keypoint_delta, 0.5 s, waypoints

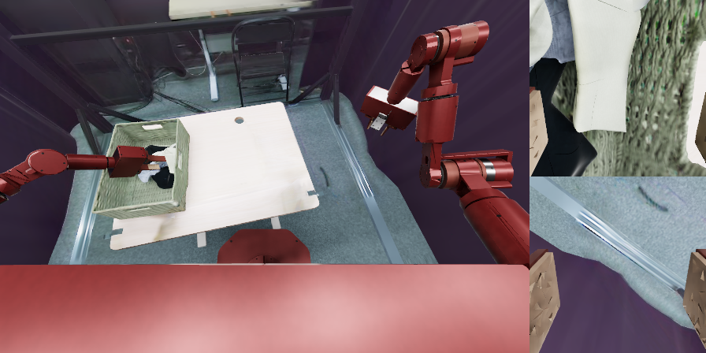R 399 498 432, 23 97 10, -74 11 67, 46. L -415 614 356, 59 70 40, 70 -69 18, 55. Base. Head 0 64. Camera 701, 0 90 44, 100 0 0

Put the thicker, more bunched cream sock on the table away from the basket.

R500500500497500503503500497 L509520507493514483519486497 B500500500 E500500
